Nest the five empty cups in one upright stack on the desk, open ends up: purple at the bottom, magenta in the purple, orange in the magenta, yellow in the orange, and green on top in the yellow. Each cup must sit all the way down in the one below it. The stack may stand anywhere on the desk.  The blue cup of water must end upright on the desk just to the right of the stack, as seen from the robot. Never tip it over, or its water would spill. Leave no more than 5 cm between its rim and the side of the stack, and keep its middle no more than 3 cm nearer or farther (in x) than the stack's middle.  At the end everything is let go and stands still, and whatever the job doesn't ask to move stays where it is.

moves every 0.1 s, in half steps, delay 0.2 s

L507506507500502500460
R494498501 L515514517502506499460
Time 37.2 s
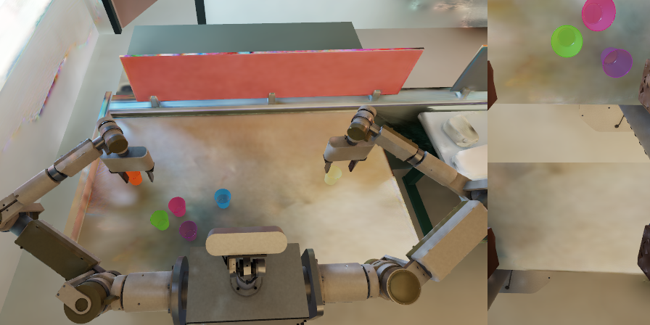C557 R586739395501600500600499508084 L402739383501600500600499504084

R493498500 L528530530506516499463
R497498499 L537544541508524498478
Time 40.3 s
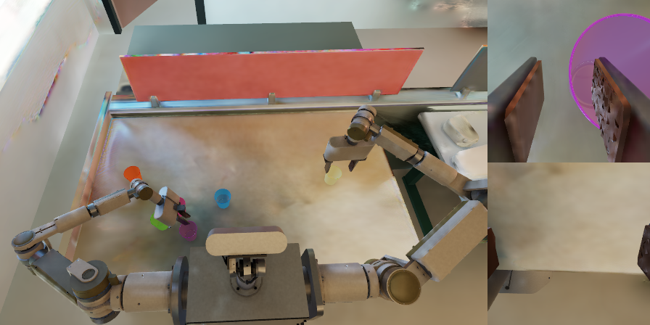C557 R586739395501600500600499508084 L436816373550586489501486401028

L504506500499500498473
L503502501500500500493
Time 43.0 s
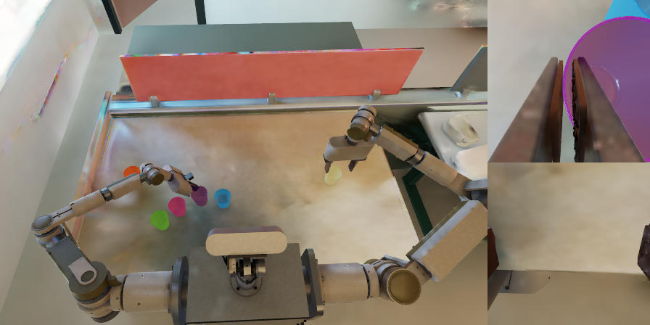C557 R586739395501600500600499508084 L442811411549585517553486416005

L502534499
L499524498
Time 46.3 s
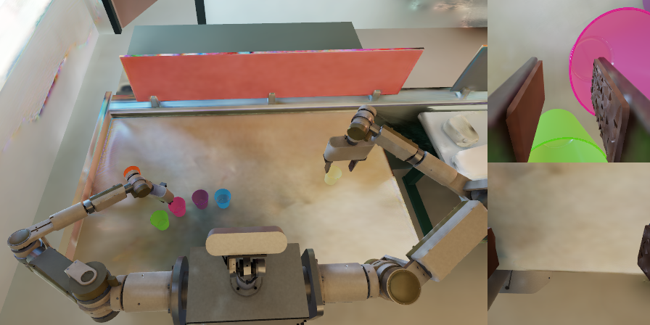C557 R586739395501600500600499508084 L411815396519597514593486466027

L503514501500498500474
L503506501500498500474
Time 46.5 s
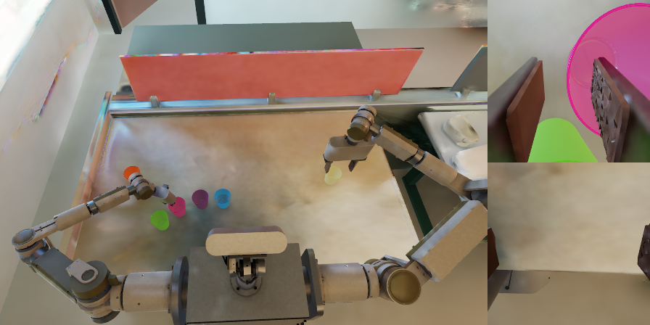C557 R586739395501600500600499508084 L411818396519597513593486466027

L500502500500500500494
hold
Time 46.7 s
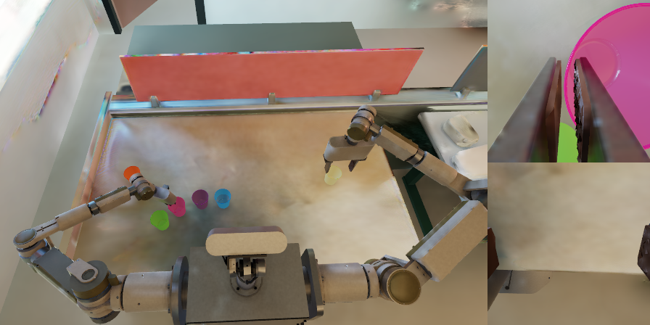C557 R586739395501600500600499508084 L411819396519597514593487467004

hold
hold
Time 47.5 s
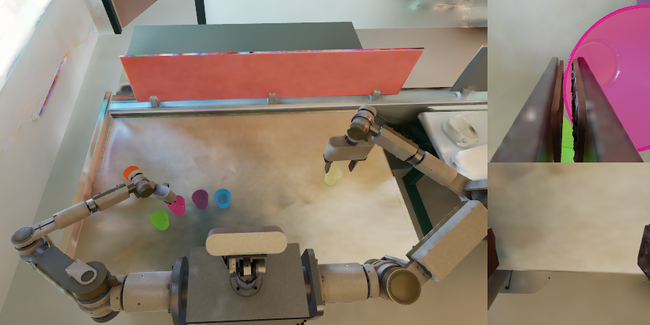C557 R586739395501600500600499508084 L413809396519597513594486468004

L565416526502492499497
L581444532500492500497
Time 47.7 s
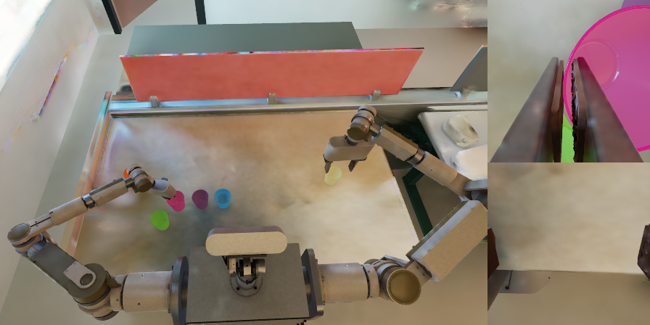C557 R586739395501600500600499508084 L416797397518597514595486472004

L588476533500494500497
L588498533503496501497
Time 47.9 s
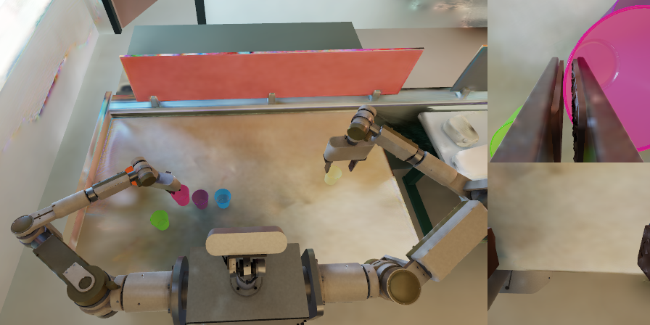C557 R586739395501600500600499508084 L427791401518597514596486476004

L559512520
L530518507
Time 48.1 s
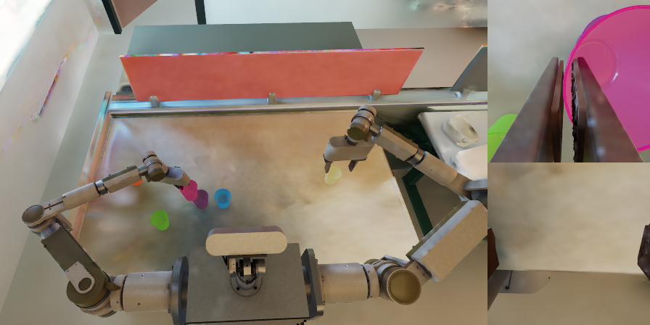C557 R586739395501600500600499508084 L433790404517597516597486478004

L511512503
L503504501
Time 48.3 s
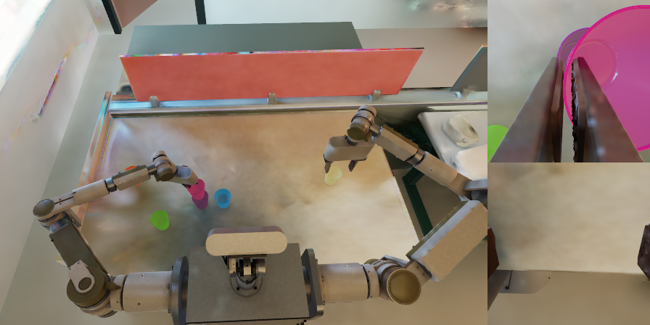C557 R586739395501600500600499508084 L437792405517597516597487477004

hold
hold
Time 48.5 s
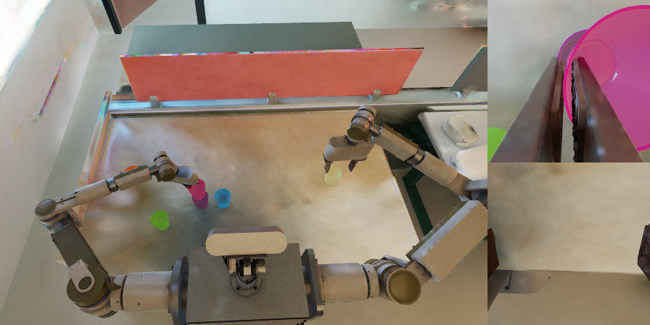C557 R586739395501600500600499508084 L437793405517597516596487477004

L500512500
L503526501
L502552499
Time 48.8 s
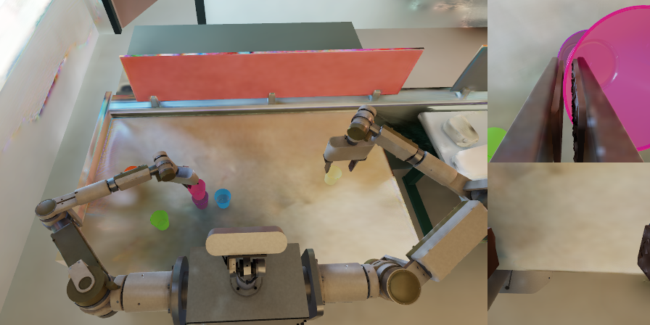C557 R586739395501600500600499508084 L437794405517597516596487477004

L500574500
L501572497
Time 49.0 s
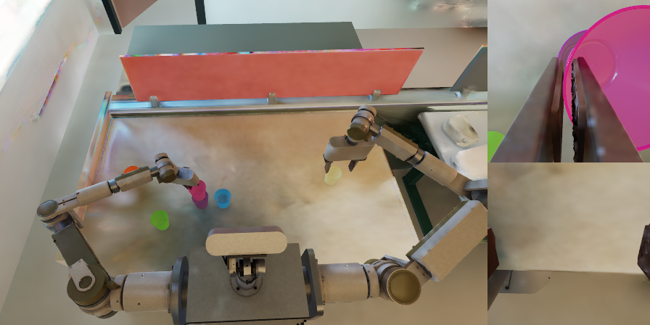C557 R586739395501600500600499508084 L437799406517597516596487477004

L500562496
L499542498
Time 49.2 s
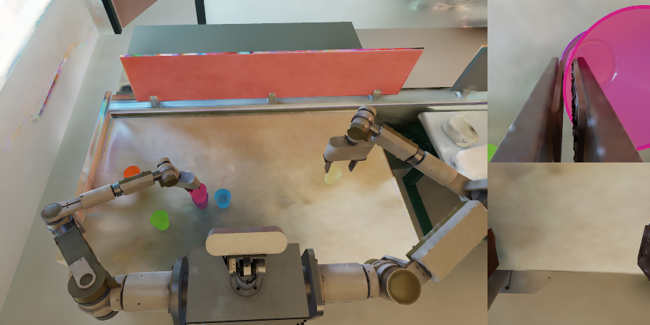C557 R586739395501600500600499508084 L437808406517597516597486478004

L499526498
L500512500499498498523
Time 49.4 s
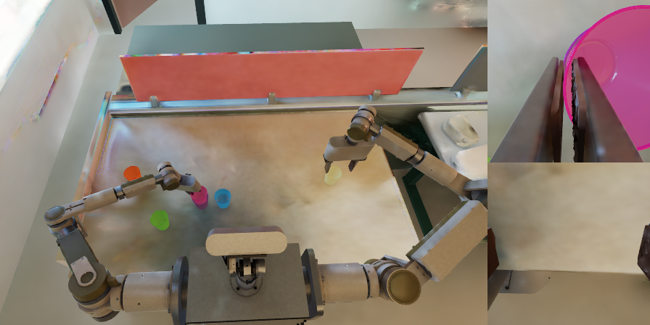C557 R586739395501600500600499508084 L437811405517597516597486478004

L500506500499498498523
L500502500500500500510
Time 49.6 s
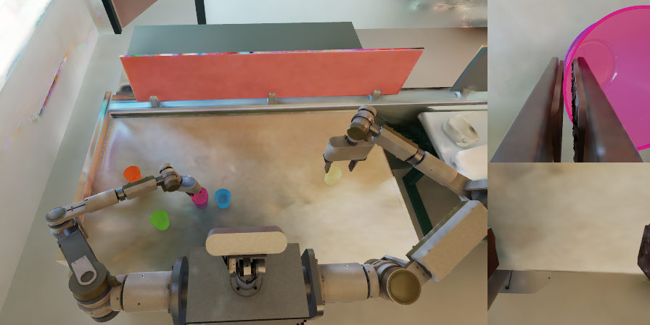C557 R586739395501600500600499508084 L437813406518597516597486478017

hold
hold
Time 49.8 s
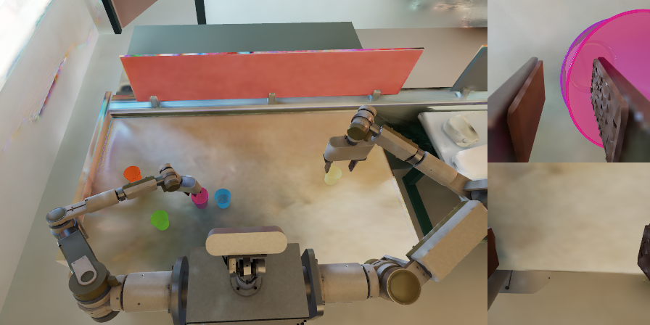C557 R586739395501600500600499508084 L437813406518597516597486478026

hold
L497488499
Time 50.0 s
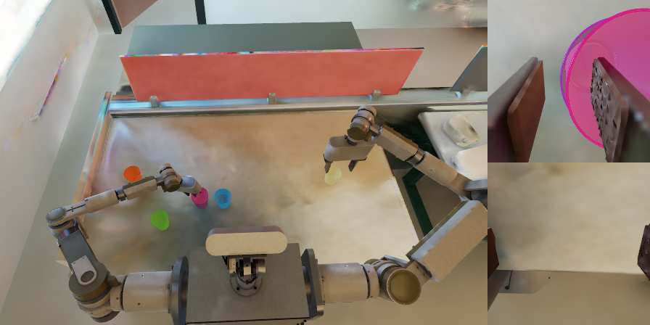C557 R586739395501600500600499508084 L437813406518597516597486478026

L497476499
L489464502
L482454504501498502500
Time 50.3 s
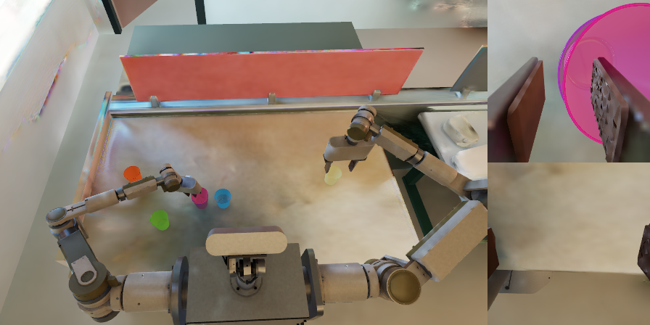C557 R586739395501600500600499508084 L438811405518597515596486478026

L452462518508494505500
L426470529510490505500
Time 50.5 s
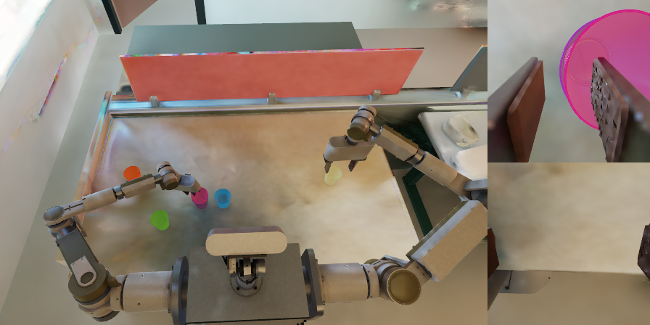C557 R586739395501600500600499508084 L436807405517597515597486478026

L404480538511482507500
L390486546516478511500
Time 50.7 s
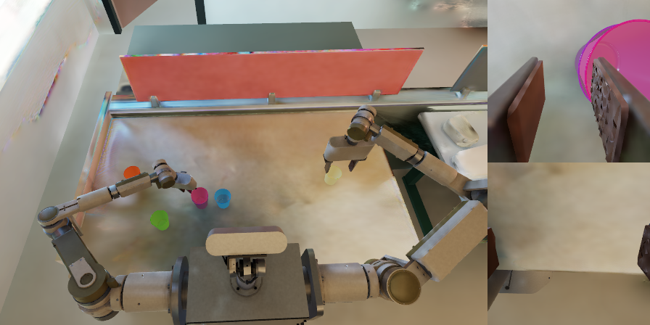C557 R586739395501600500600499508084 L428804408515597519598489481026

L387492549520476513500
L392498545518474515500
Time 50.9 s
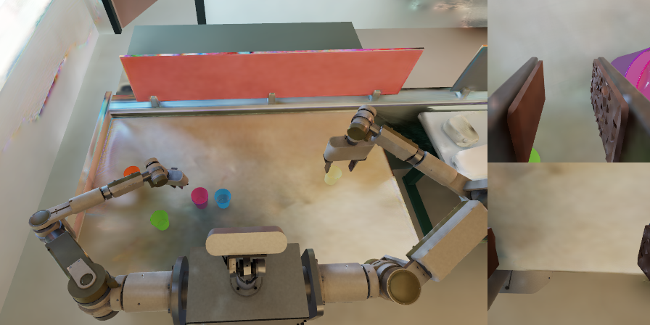C557 R586739395501600500600499508084 L417802413509596526599494489026

L388502543517474516500
L389504545517476516500
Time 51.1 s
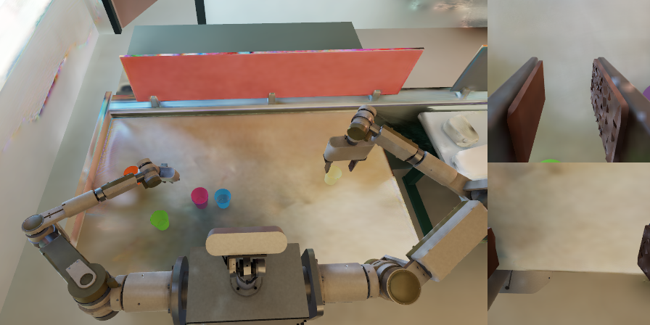C557 R586739395501600500600499508084 L405801419501594534600500498026

L387510546517478516500
L389514545514480515500
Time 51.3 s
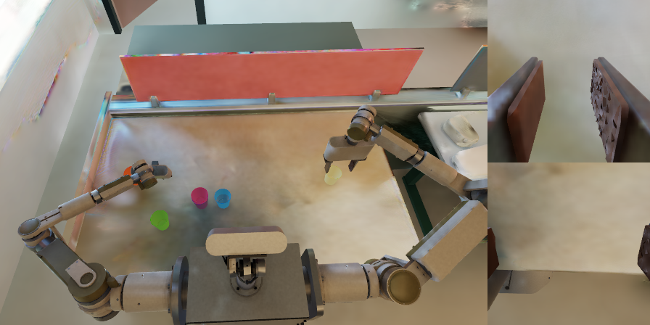C557 R586739395501600500600499508084 L393801424492591540600505508026

L405520537509484511500
L423522531505490509500
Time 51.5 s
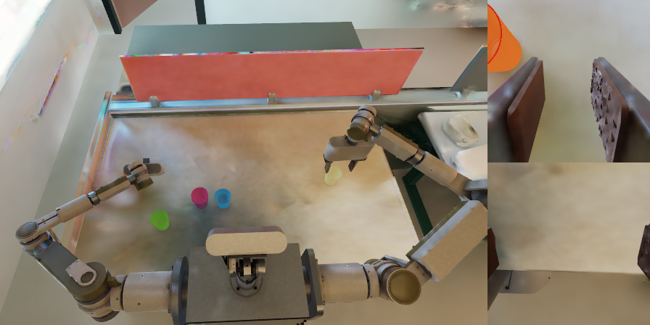C557 R586739395501600500600499508084 L379803430482588545598511517026

L450524519503494505500
L476522507
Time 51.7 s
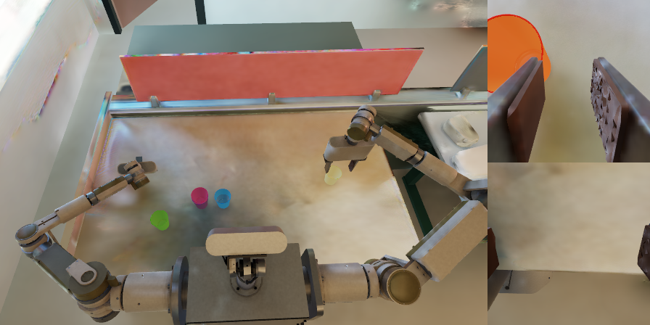C557 R586739395501600500600499508084 L373804433479586546597513520026

L492514502
L497504499
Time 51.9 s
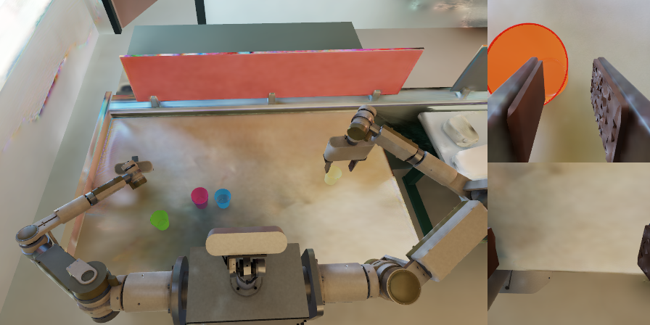C557 R586739395501600500600499508084 L370807434478586546597513521026

hold
hold
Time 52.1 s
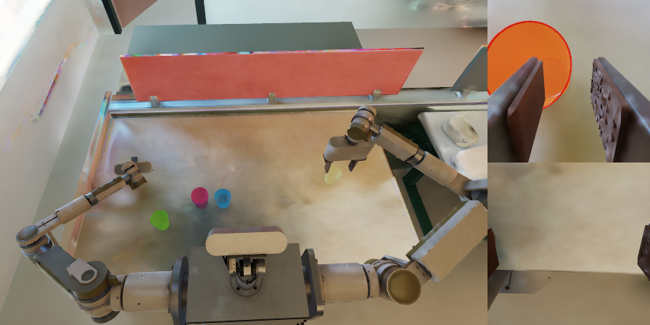C557 R586739395501600500600499508084 L370807434478586546597513521026

L499512506
L496524509
L490538513
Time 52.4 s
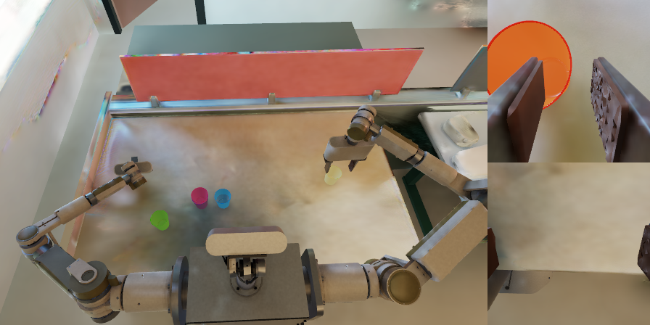C557 R586739395501600500600499508084 L369809434478586546597513522026

L491548520
L493538516
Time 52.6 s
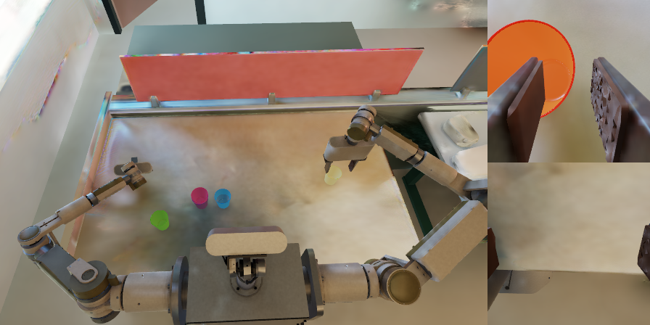C557 R586739395501600500600499508084 L368812436478586546597513522026

L496522509
L498510504501500502474
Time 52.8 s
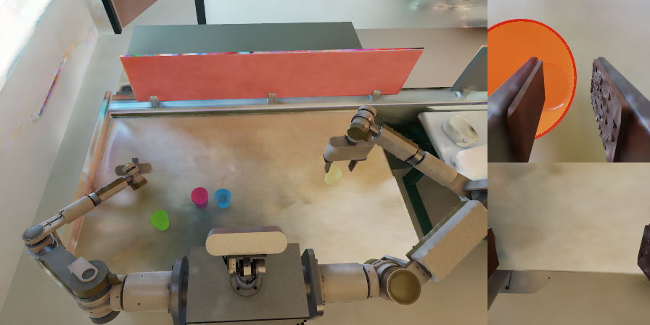C557 R586739395501600500600499508084 L367817438478586546597513522026

L499506503501500502474
L500504500500500500494
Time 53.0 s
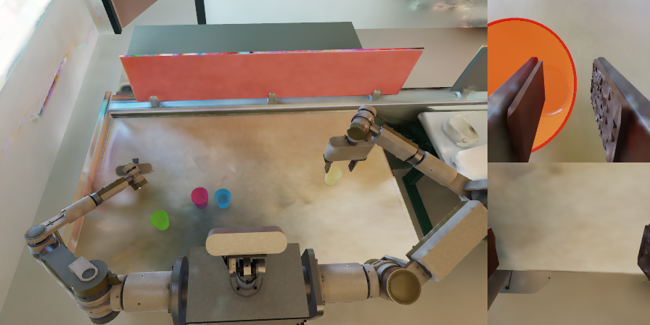C557 R586739395501600500600499508084 L367817438477586546597514522006

L500500500
hold
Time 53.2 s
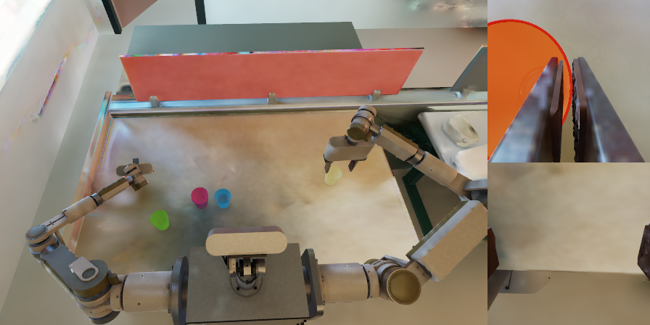C557 R586739395501600500600499508084 L367817439477585547597514521004

hold
R505508504500500500460 L500490500
R511518510501500502460 L500478500
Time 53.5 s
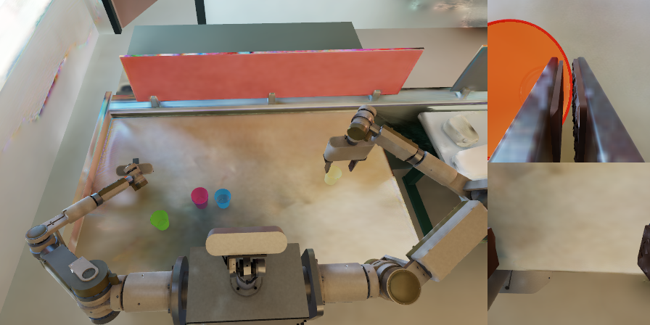C557 R586739395501600500600499508084 L367817439477585547597514521004

R524540523506502501463 L521464492
R534558533508504502477 L543456485
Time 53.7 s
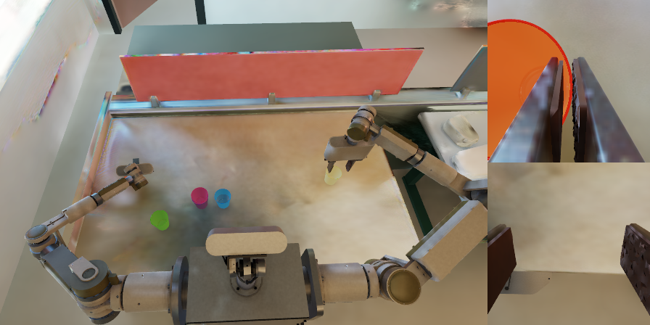C557 R587740396500600501600500509048 L368817438478586546597514521004

R544578541512504504492 L572452477500498500497
R553588547516506507500 L593452468
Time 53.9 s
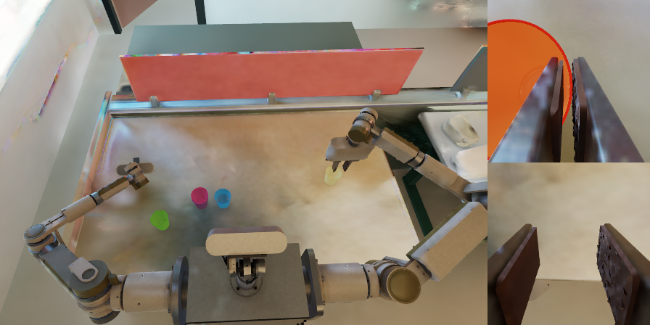C557 R590746400500600504600500507028 L371812436477586546597514522004

R556596550519510507500 L613452466
R558596549521510508500 L615454465500498500497
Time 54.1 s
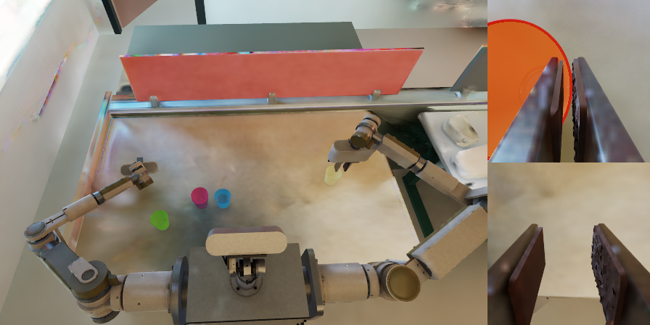C557 R595755406497599511600502506026 L380807432476586545596514524004

R557596547523510507500 L618458463
R558598544523512507500 L621460463502500499497
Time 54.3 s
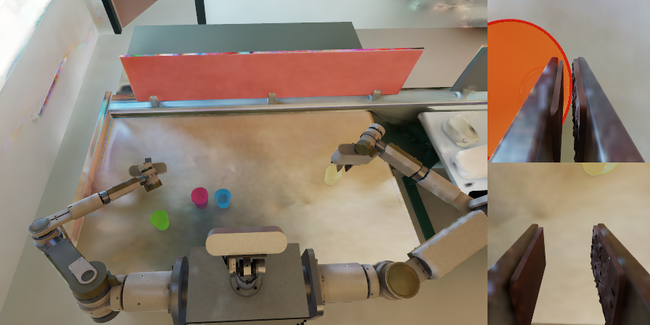C557 R601765412494598521600505503026 L392802428475586544596515525004

R558600544523512507500 L620464462502498499497
R558600544522512505500 L620466462
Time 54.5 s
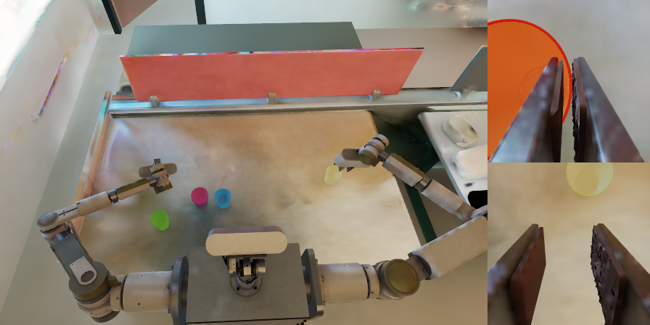C557 R608777419492594533600508499026 L407797423474586544595515527004

R556602541519510505500 L621466461500500500497
R552606539517508504500 L621468461500498500497
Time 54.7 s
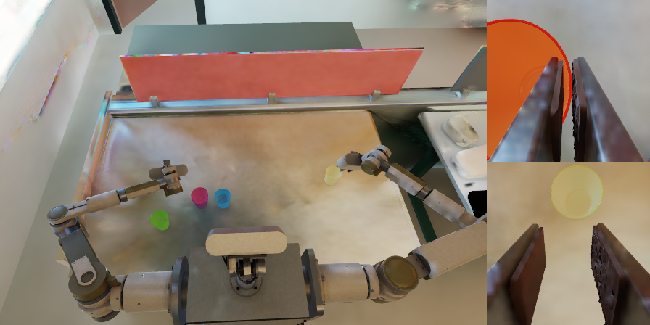C557 R612784423492591540599510497026 L416795420474586544595514527004

R545594531513508502500 L621470461
R534580521506506501500 L617472461
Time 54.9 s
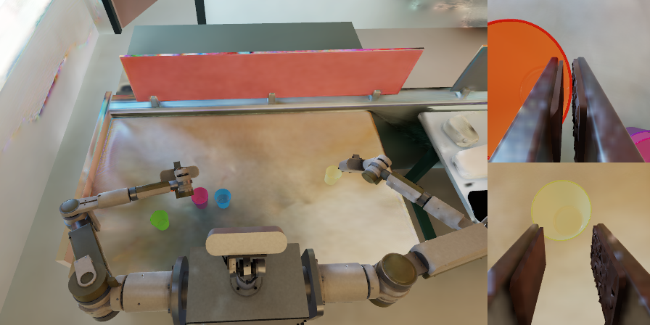C557 R617795429492588547599513495026 L428791416473586544595515529004

R522556512 L604478467500500500497
R509538504502500499500 L588484472
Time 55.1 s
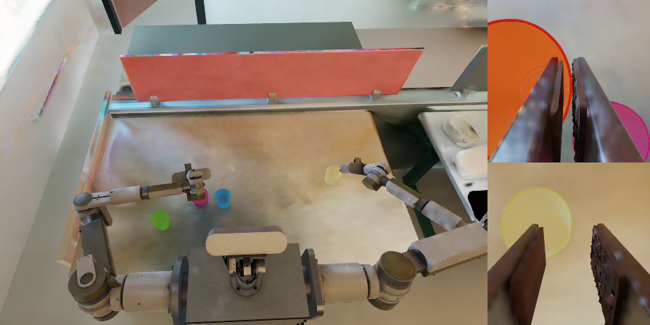C557 R622804432493586550599513492026 L443788411473586544595515529004

R503518501 L558496480
R502508499 L535504488
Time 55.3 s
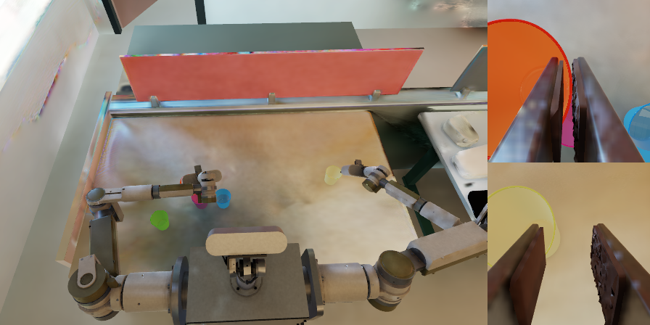C557 R623807432493586551599513492026 L450787408473586544594515530004

L515504493
hold
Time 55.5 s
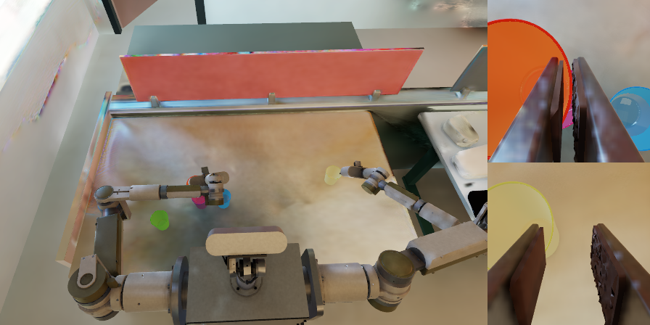C557 R623808432493586551599513492026 L453786407473586544595514529004

hold
hold
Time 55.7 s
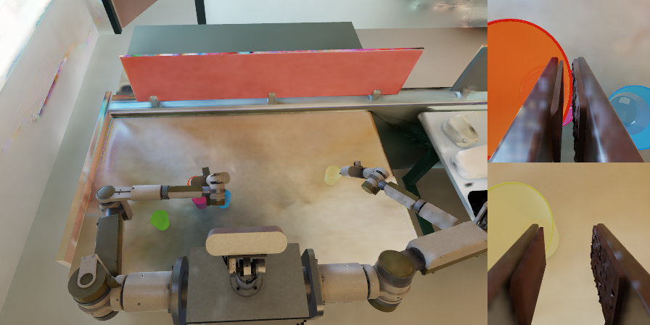C557 R623808432493586551599513492026 L454787407473586544595514529004

hold
R491500501 L502512499
R482500502 L501524497
R480516513 L501552497
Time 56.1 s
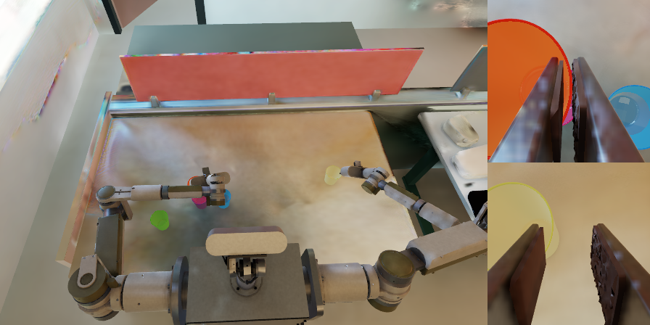C557 R622808432493586551599513492026 L454787407473586544595514529004

R483532522 L501574497
R489538521 L500570496
